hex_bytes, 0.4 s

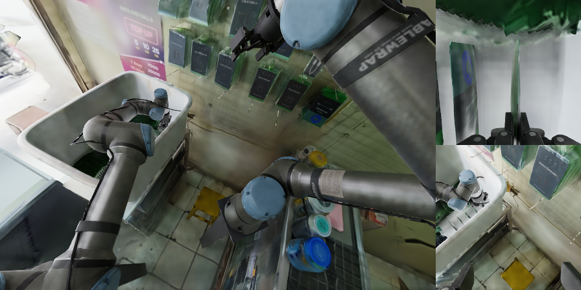R 129 227 515, -20 88 43, 92 2 40, 88. L -216 943 802, 1 100 2, 42 -2 91, 9. Camera 663, 15 80 59, 98 -19 0

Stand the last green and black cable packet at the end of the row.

8008008008008008000038048098358137F7800FFF
